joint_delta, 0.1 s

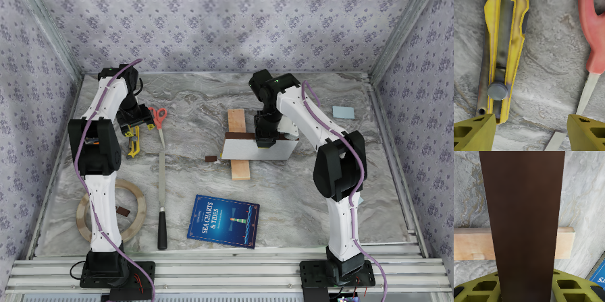R joints 25 121 111 -77 -7 113, 373 -104 127, -1 13 -99, -100 -4 1, 22. L joints -2 138 122 -77 4 -22, 454 293 59, -5 -6 -100, 38 -92 3, 51. Camera -144 3 971, 49 0 -87, 0 -100 0

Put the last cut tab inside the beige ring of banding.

R500502491511499498478 L478451445492567326501
